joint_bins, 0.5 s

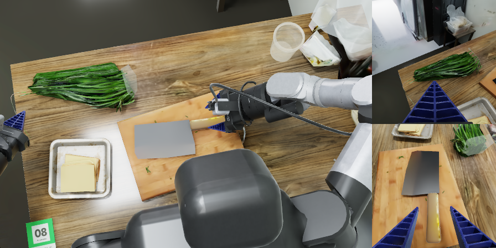R joints -79 -64 109 -97 17 -18 -16, 349 -86 109, 7 73 -68, 100 -6 3, 59. L joints 7 53 22 -92 102 52 148, 431 419 228, 78 -42 -47, -48 -88 0, 0. Camera 41 47 1444, 22 -4 -97, -20 -98 0

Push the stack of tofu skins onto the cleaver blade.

127 128 128 128 128 128 128 149 128 128 128 128 128 128 128 0
